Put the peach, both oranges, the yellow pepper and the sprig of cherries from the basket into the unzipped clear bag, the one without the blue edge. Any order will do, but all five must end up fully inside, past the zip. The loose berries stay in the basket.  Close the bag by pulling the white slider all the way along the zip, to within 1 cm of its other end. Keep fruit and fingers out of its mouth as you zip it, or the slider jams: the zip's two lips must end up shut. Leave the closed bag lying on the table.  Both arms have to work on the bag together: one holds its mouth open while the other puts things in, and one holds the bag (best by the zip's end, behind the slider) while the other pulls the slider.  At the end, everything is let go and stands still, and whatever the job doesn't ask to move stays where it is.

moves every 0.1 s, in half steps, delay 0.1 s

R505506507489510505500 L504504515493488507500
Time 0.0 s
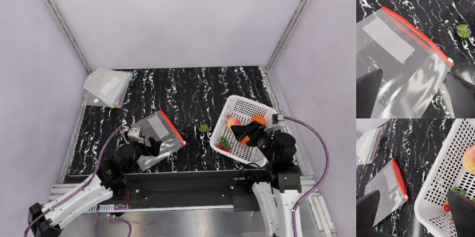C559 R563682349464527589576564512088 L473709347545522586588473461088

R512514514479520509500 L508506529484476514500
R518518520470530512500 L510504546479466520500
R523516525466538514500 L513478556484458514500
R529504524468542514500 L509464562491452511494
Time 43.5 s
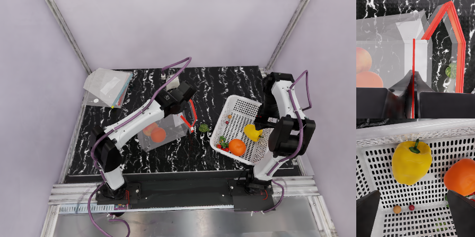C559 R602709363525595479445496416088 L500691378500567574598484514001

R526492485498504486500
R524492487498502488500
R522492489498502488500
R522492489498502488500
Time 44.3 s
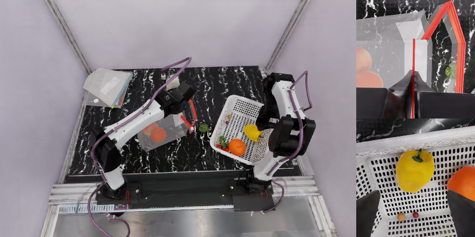C559 R605709363530593478444498417088 L500691378500567574598484514001

R501492492
R499494494
R497496496
R496498498
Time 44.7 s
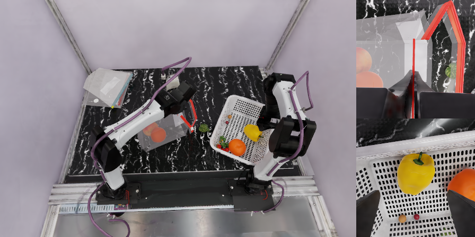C559 R606708362531593478444499417088 L500691378500567574598484514001

hold
hold
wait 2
R492530503496500501500
R485556504492500503500
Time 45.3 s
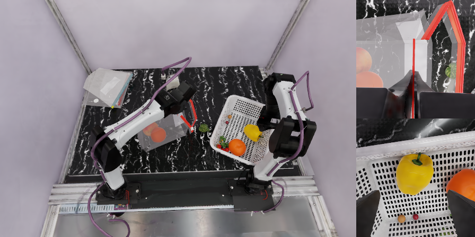C559 R606709361531592476444497417088 L500691378500567574598484514001

R483580506492500503500
R484592516496500503500
R487572525
R491566527
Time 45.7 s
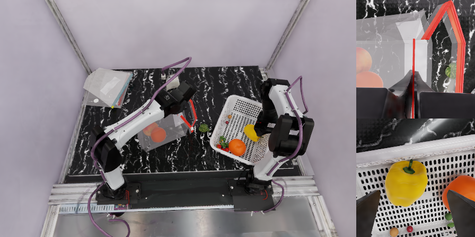C559 R605719359530591471444492418088 L500691378500567574598484514001

R492560529508500503500
R491564523
R491550521
R491546523
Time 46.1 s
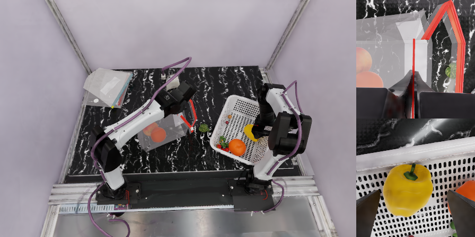C559 R605725359530591471443493418088 L500691378500567574598484514001

R491542521
R490542517
R490540515
R490538515
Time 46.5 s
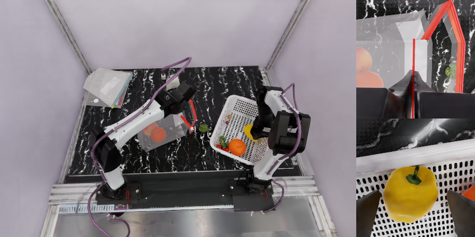C559 R605729360530591473443494418088 L500691378500567574598484514001

R490538515
R490538515
R490534515
R490528515
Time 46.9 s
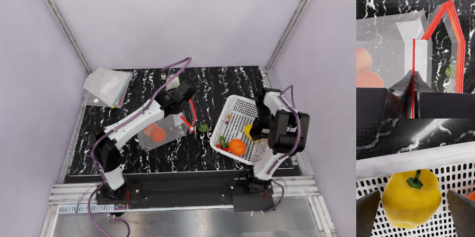C559 R605731360530591473443494418088 L500691378500567574598484514001

R490522513
R489520511500500504460
R489518509500500504460
R489518509500500504460
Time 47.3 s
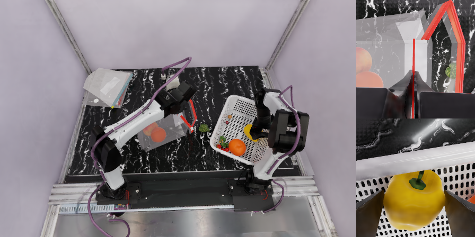C559 R605732361530591473443495418073 L500691378500567574598484514001

R489518509500500504460
R489518509500500504460
R489516509500500504460
R489516509
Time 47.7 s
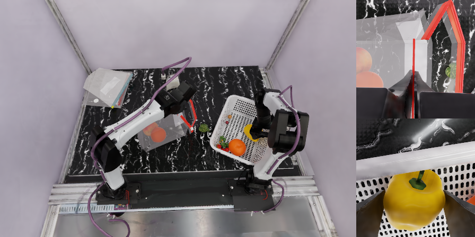C559 R605731361530591473443495418072 L500691378500567574598484514001

R489516509
R489516509
R489516509
R489518509
R489518509
R489516509
R489516509
R491470509
R491424509499500506490
R491378509501500508490
R494346503503498506490
R492350487514498504490
R493358475526498501490
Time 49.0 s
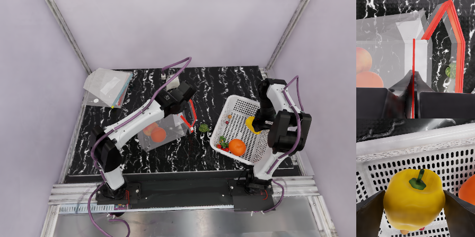C559 R605715366529593478443499418072 L500691378500567574598484514001

R483366476538498501490
R475370487546498502490
R462396501539488513490
R450424510528476522490
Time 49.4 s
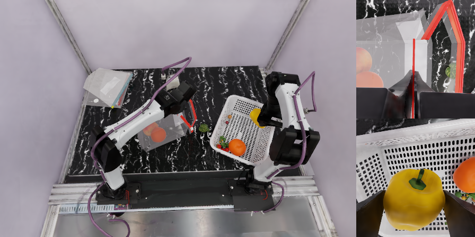C559 R602697364530595497444515419072 L500691378500567574598484514001

R439450517518466530490
R431462520514458536490
R419466520511454540490
R412466523511452542490
